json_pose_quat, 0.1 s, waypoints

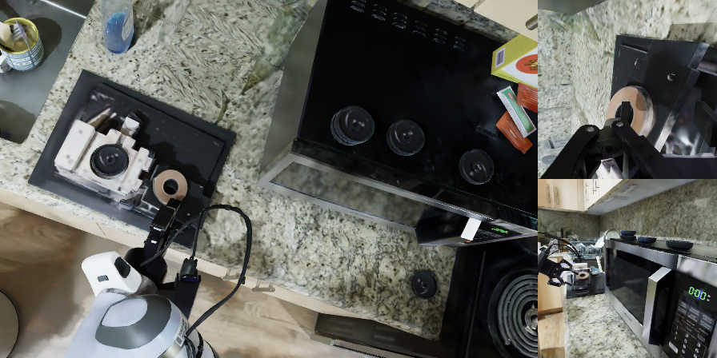R 589 157 77, 77 -38 -52, -52 10 -85, 60. Camera 452 208 1006, 21 -25 -95, -5 -97 24
{"arm": {"position": [0.589, 0.157, 0.077], "rotation": [0.227, -0.512, 0.705, -0.436], "gripper": 0.060}}

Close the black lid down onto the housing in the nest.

{"arm": {"position": [0.604, 0.149, 0.070], "rotation": [0.226, -0.510, 0.706, -0.436], "gripper": 0.057}}
